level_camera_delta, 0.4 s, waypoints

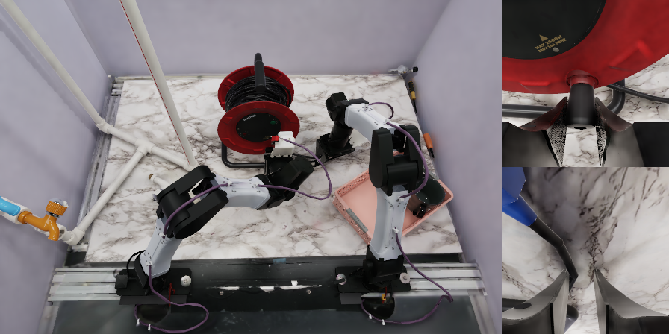R 247 945 553, 1 100 -1, 31 -1 -95, 27. L 80 874 521, -8 28 96, 100 1 8, 26. Camera 958, 1 88 48, 100 -1 0

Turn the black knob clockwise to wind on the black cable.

R500500501500501500501 L490508498495504501474
